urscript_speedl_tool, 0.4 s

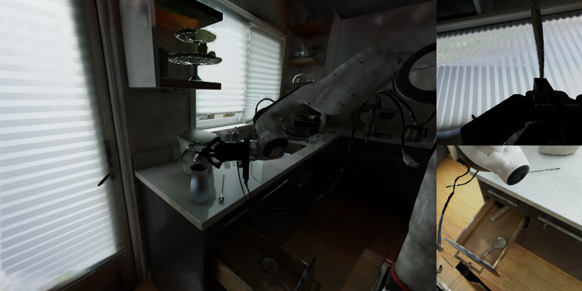R -69 217 632, -98 0 -22, -3 -99 16, 3. Camera 466, 1 28 96, 100 -2 0

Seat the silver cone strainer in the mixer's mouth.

speedl(in_tool([0.002, -0.002, 0.002, -0.01, 0.00, -0.01]), a=5)
rq_move(255)
